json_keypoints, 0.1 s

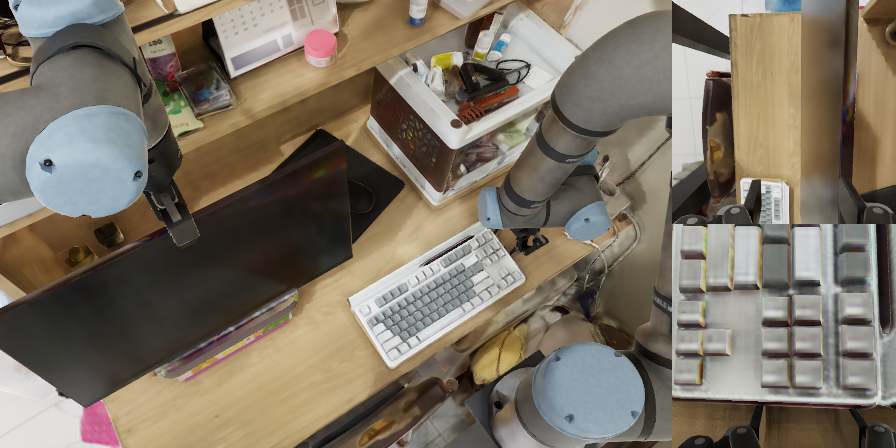R 319 -581 19, 0 23 -97, 100 3 0, 55. L 418 43 543, -7 0 -100, 100 0 -7, 56. Camera 36 52 1127, 42 -26 -87, -53 -85 0
{"right": {"points": [319.3, -609.0, 135.5, 281.8, -582.0, 18.6, 356.4, -580.1, 19.0]}, "left": {"points": [426.5, 42.4, 662.3, 455.8, 42.7, 539.9, 379.9, 42.4, 545.4]}}

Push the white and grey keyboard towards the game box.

{"right": {"points": [311.5, -558.7, 135.5, 274.9, -530.7, 18.6, 349.1, -530.7, 19.0]}, "left": {"points": [426.5, 42.5, 662.4, 456.0, 42.7, 540.0, 379.8, 42.4, 545.5]}}
